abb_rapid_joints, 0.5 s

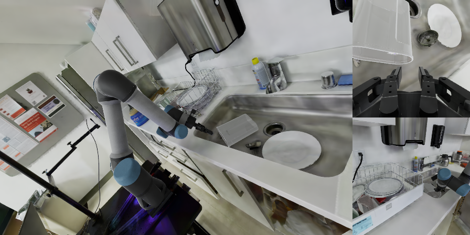R joints -178 -58 135 -183 -127 17, 460 1 150, 23 -59 -77, -42 -78 47, 30. Camera 61 -732 751, 33 84 -43, 66 -53 -54
MoveAbsJ [-178.0,-58.5,135.5,-182.5,-127.2,17.5], vmax, fine, tool0;
g_MoveTo 30.2;

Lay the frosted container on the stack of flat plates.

MoveAbsJ [-182.5,-49.9,134.3,-192.9,-125.8,12.0], vmax, fine, tool0;
g_MoveTo 30.4;
